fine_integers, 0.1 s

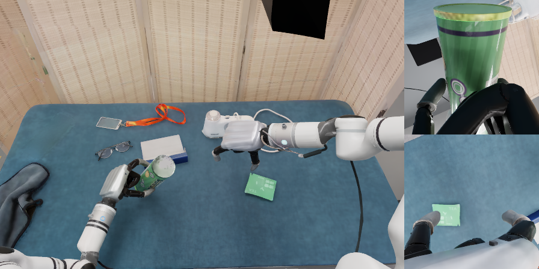R 397 -100 256, 0 1 -100, 36 93 1, 84, tips 13 76 139, 6 147 157, -7 76 90, -25 81 80, -43 81 72. L 425 149 144, 26 -95 -16, 92 19 33, 65, tips 15 81 134, 32 133 151, 30 76 89, 42 82 72, 60 82 66. Camera -81 24 937, 65 -4 -76, -4 -100 2
39711,-10002,25622,5683,30863,95,8374,1292,7620,13905,584,14704,15718,-676,7629,8950,-2518,8109,8030,-4273,8121,7194,42452,14919,14399,13112,12081,-7056,6505,1491,8059,13423,3189,13321,15128,3005,7613,8865,4161,8203,7166,5971,8169,6584

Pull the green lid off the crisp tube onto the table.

39718,-10000,25635,5697,30864,104,8323,1292,7618,13906,584,14705,15718,-676,7629,8950,-2518,8109,8029,-4273,8121,7195,42057,13691,14781,15570,11574,-5088,2059,1492,8057,13424,3190,13313,15127,3005,7613,8865,4161,8203,7166,5971,8169,6584
